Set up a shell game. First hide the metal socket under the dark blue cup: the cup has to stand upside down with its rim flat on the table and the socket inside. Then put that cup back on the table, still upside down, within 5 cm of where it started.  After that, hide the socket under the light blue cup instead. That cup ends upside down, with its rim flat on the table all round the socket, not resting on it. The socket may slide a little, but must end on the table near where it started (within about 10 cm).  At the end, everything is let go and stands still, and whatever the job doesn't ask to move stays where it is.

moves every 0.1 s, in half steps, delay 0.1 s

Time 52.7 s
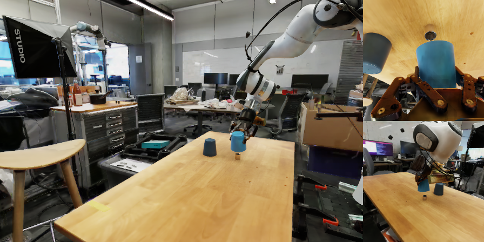C511 R568573478455578457567499426068e632443422

R499562532476494528490
R492560524483496519490
R488560519491498512490
R485554516496498506490
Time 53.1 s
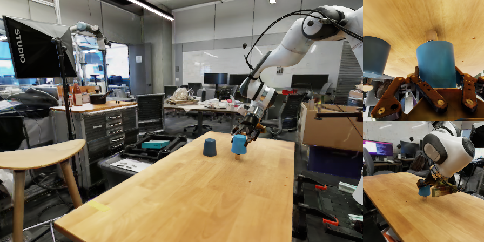C511 R570578480447567448569499428068e631449432

R486548514
R488542515
R494542517
R495542517
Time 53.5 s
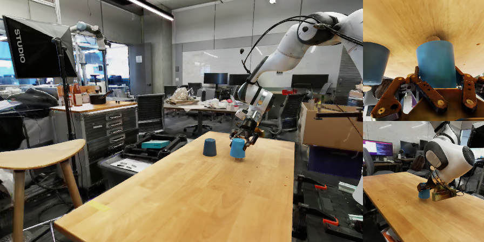C511 R569582480447566446570498429068e630453435

R498542518499504504490
R497542516e499532532
R498540518e501530532
R499536520
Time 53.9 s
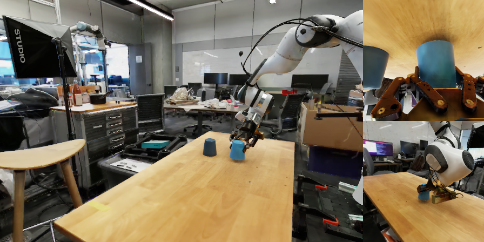C511 R569585480447565446570498429068e629455437

R499532520
R499530520
R498528518
R499526515
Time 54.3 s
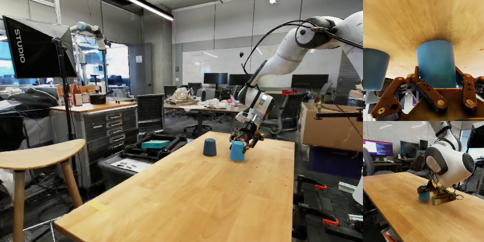C511 R569586480446565446570499428068e630455438

R498520511
R498510507
R499510504
R501510504
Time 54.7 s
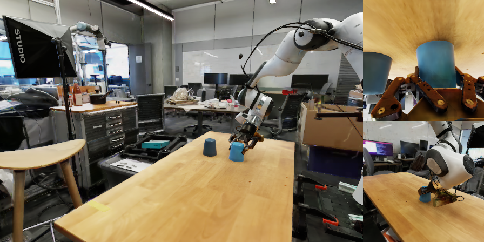C511 R568588482445565447569499428068e630457439

R501510502
R501510502500500500519
R501510502500500500519
R501510502500500500519
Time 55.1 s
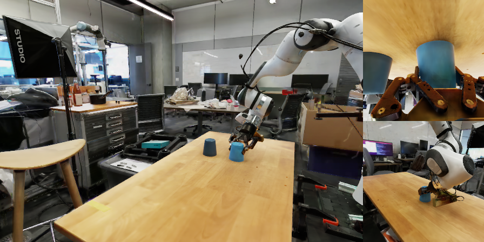C511 R568588482445565447569499428071e630457439

R501508502500500500513
hold
R500494500
R500490500
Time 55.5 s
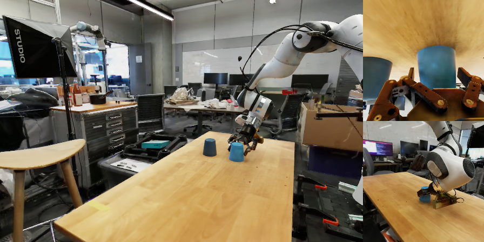C511 R568590482445565447569499428087e629458440

R502490499
R501492497
R503492497
R502492495
R502492495
R519466512
R536440527
